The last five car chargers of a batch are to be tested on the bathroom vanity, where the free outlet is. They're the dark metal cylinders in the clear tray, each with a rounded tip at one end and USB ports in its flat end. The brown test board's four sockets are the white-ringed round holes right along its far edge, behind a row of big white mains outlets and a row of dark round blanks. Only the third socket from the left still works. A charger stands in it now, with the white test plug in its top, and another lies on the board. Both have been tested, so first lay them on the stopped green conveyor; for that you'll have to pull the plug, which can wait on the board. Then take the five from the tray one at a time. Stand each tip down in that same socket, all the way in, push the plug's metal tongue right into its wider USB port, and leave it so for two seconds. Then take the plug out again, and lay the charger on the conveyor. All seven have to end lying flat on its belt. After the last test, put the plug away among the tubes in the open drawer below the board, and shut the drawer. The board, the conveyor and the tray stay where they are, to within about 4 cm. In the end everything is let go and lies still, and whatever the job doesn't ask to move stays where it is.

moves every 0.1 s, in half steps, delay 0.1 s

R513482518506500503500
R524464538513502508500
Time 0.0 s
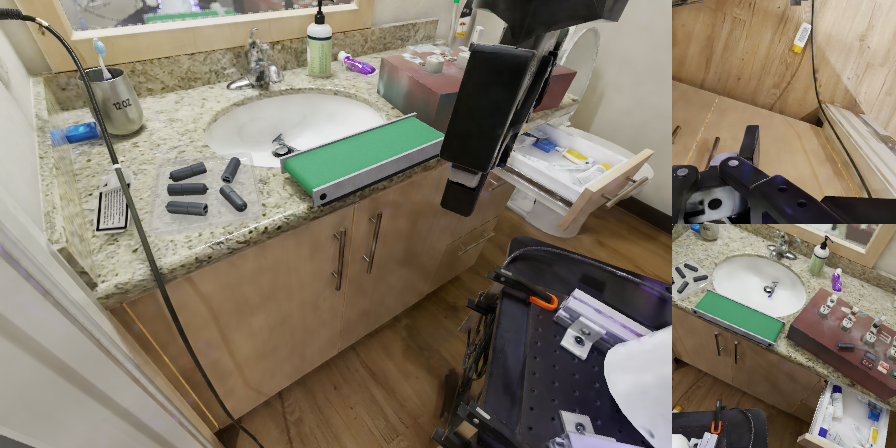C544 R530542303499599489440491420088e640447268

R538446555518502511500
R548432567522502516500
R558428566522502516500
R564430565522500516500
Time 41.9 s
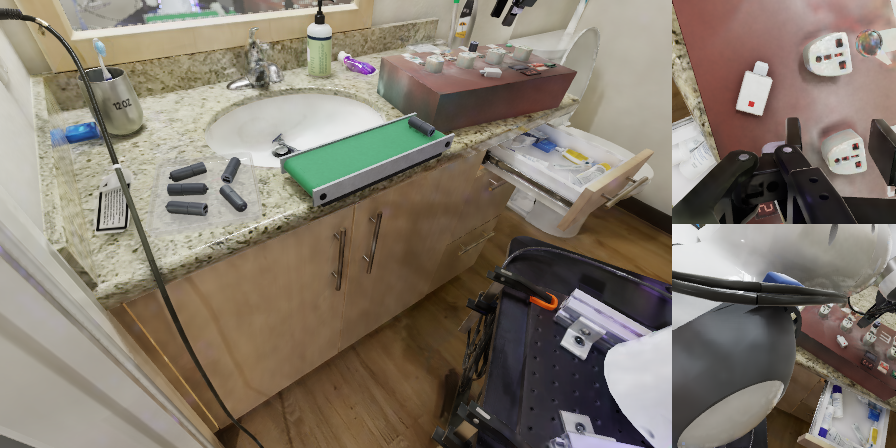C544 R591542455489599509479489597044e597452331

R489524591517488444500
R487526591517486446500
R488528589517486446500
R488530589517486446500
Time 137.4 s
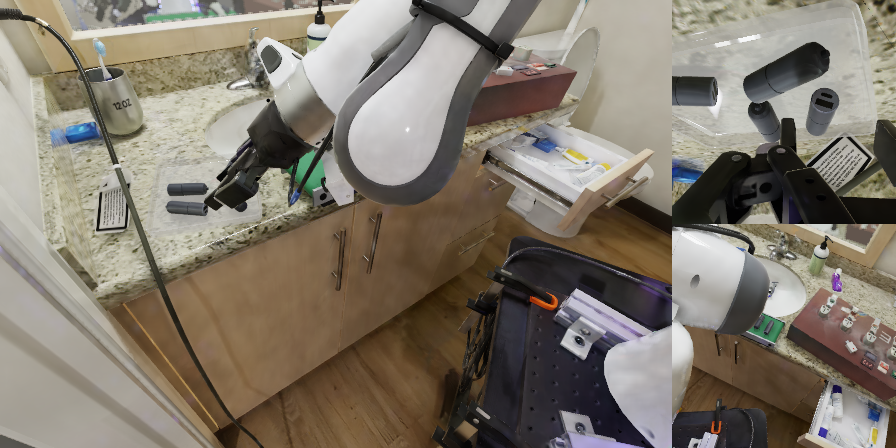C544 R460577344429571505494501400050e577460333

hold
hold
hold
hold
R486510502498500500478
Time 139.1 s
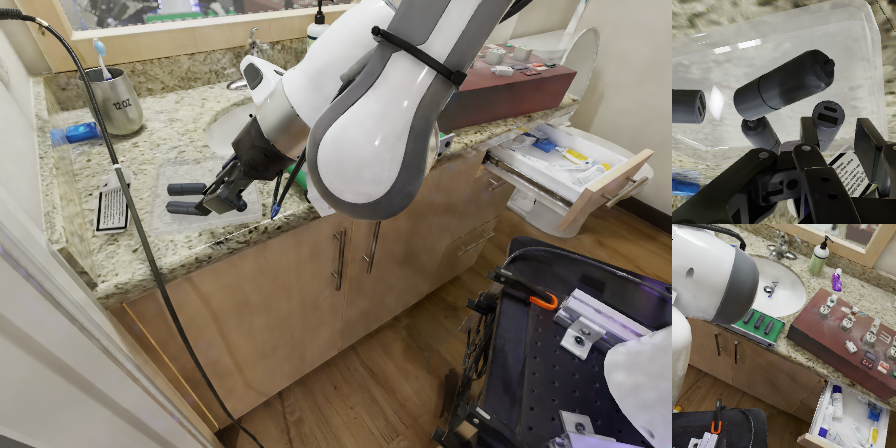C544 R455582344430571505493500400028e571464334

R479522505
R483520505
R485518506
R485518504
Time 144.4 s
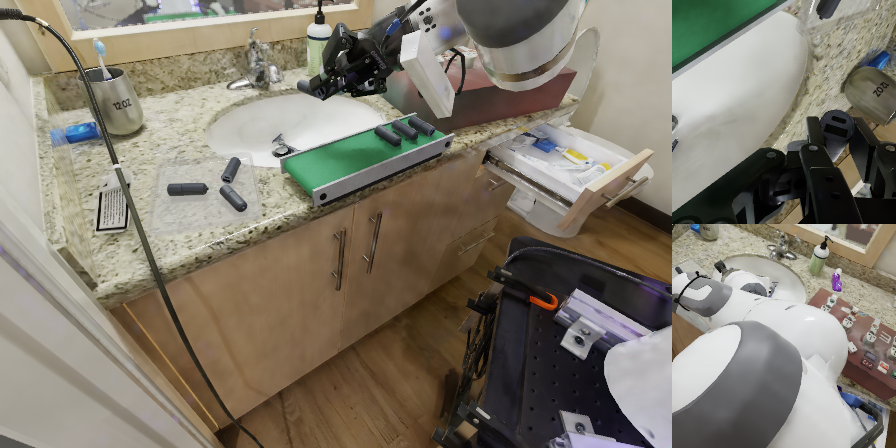C544 R496555385421559518439430464021e630463339

R557438584470534525490
R559436587472534524490
R561434589472536524490
R560434593472536524490
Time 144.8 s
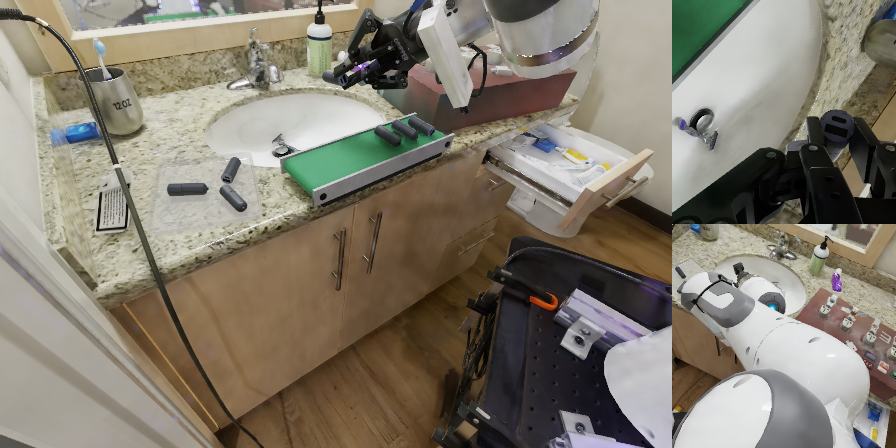C544 R505553393421557522439422486021e639465336

R562434595472536524490
R561436597474536524490
R563436599474536524490
R565436600474536524490
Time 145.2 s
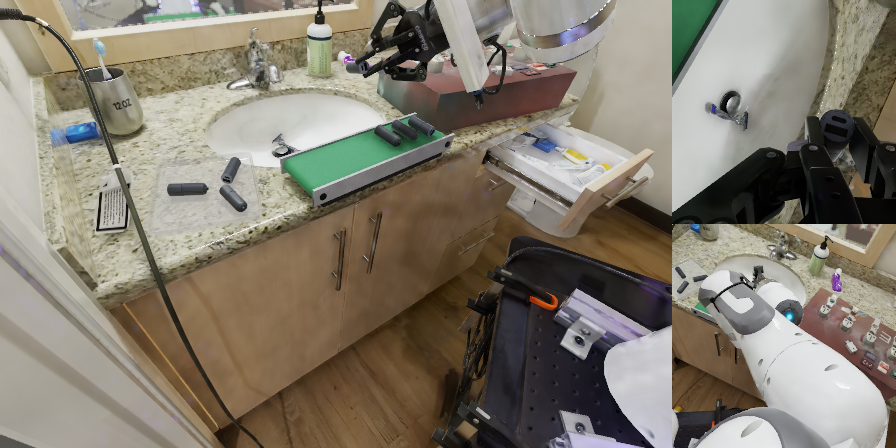C544 R514551403422557526443418509021e645466333

R567436600474536524490
R569436600474536524490
R571436601474536524490
R571438601474536522490
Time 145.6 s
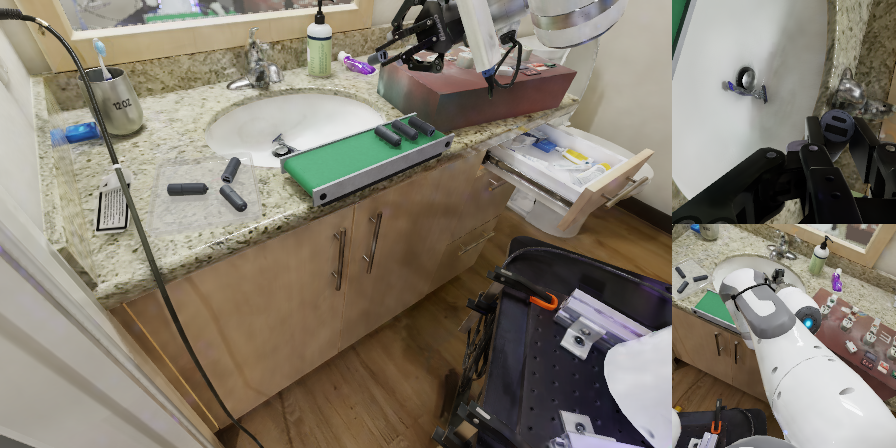C544 R524549412423556531452418530021e648467330

R573438601474536522490
R573440601474536522490
R575444601474536520490
R579448600475538518490
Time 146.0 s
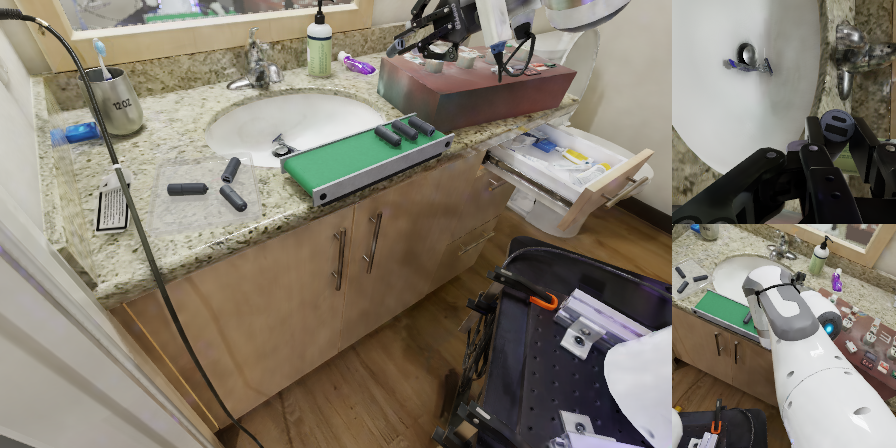C544 R533547422424556535465421550021e650467328

R583452601473538516490
R587456601473538514490
R589458602473538514490
R589460602474538512490
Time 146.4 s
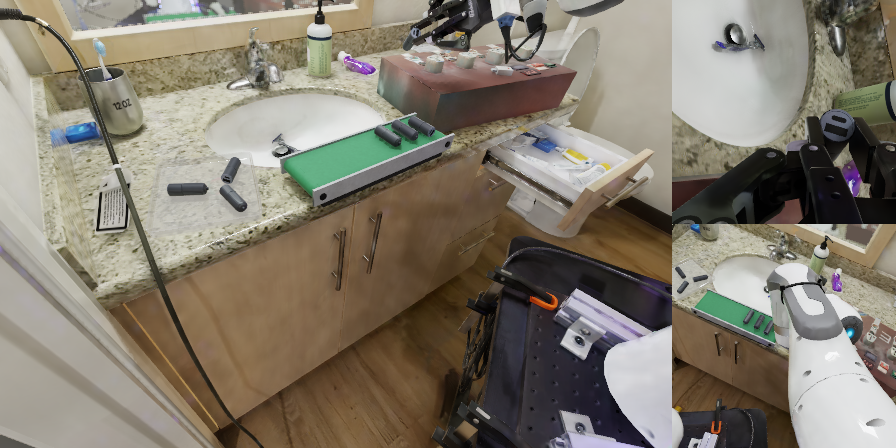C544 R542545432426555539480428566021e651466326

R589462602474538512490
R589464602472538512490
R587466601472538512490
R583466601472538512490
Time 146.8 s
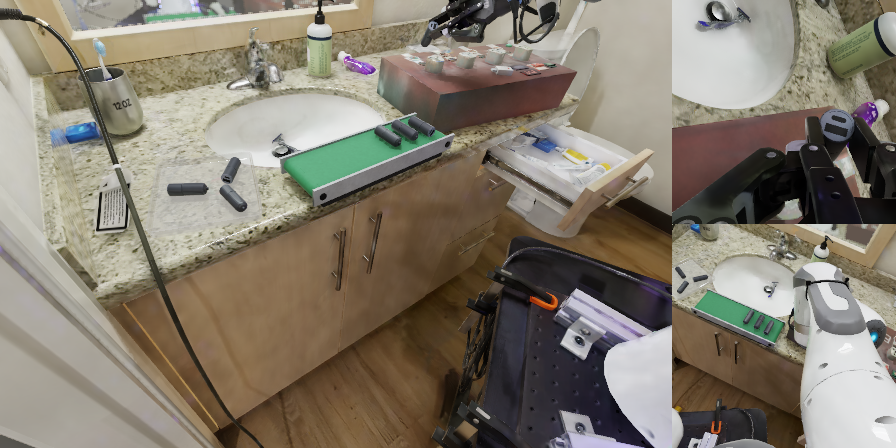C544 R554545444430558542498440580021e647463326

R583468601472536512490
R581468598472536512490
R584470597472538512490
R584472595472538512490
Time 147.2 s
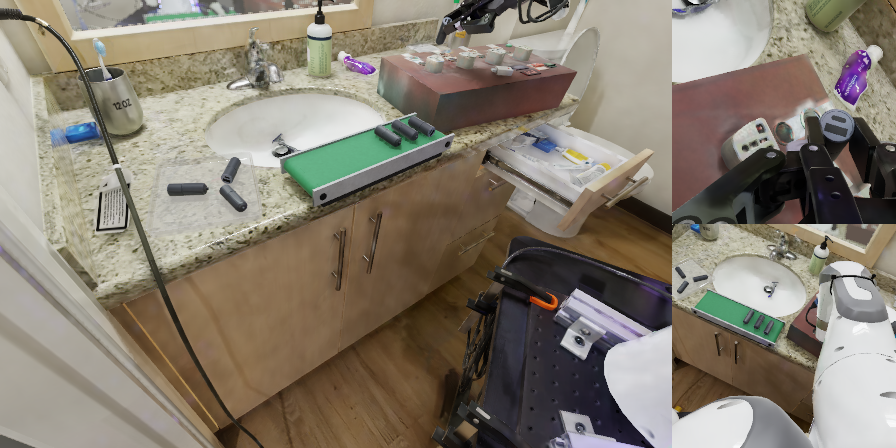C544 R563545453434561544513452587021e642461327

R584476593472538512490
R585480591471536514490
R583486590471536514490
R581494586471536516490
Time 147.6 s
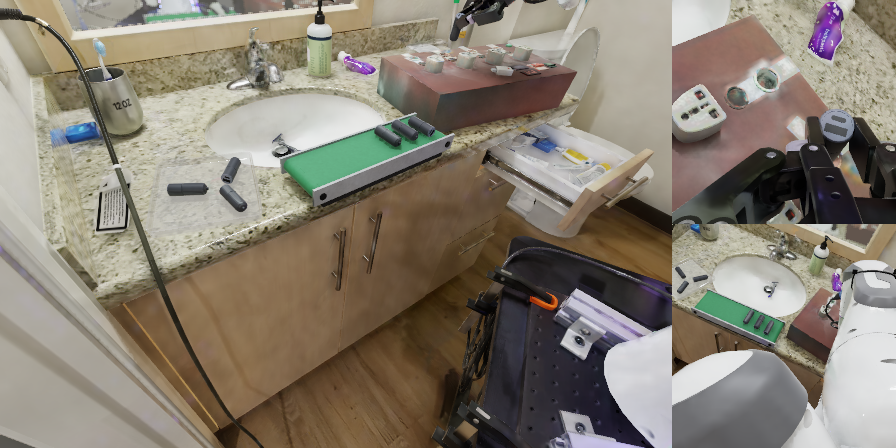C544 R573544464439565545530466589021e636459331

R580504584469536515490
R561504563478526513490
R556512558480524511490
R552520553480524511490
